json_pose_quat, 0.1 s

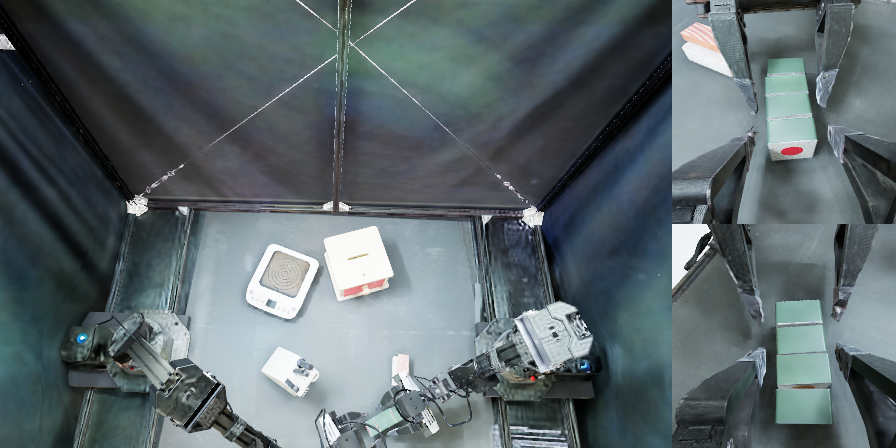R -152 -131 31, -40 73 -56, 88 48 0, 53. L -173 -96 32, 41 -79 -46, -89 -46 -1, 54. Camera -222 15 1254, 44 -1 -90, 2 -100 2
{"right": {"position": [-0.152, -0.131, 0.031], "rotation": [0.405, -0.452, -0.758, -0.239], "gripper": 0.053}, "left": {"position": [-0.173, -0.096, 0.032], "rotation": [0.268, 0.729, -0.445, 0.446], "gripper": 0.054}}

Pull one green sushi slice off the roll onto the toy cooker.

{"right": {"position": [-0.154, -0.126, 0.034], "rotation": [0.409, -0.451, -0.755, -0.243], "gripper": 0.054}, "left": {"position": [-0.172, -0.097, 0.023], "rotation": [0.264, 0.731, -0.446, 0.444]}}
